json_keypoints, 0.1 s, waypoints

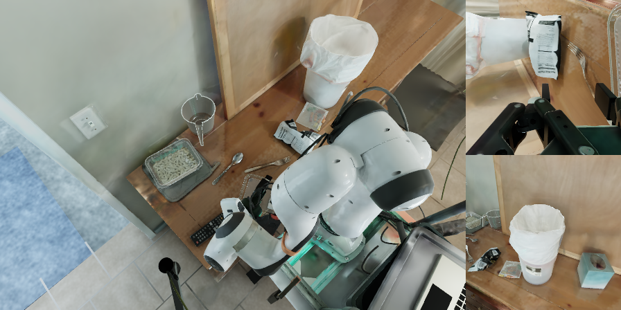R 232 128 113, 30 -89 -35, -7 34 -94, 52. Camera 9 447 1073, 36 -28 -89, -64 -76 -2
{"arm": {"points": [196.8, 234.8, 154.1, 235.0, 115.7, 146.5, 229.7, 140.2, 78.9]}}

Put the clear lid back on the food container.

{"arm": {"points": [107.9, 259.8, 111.9, 175.4, 155.5, 114.0, 167.0, 168.8, 51.3]}}
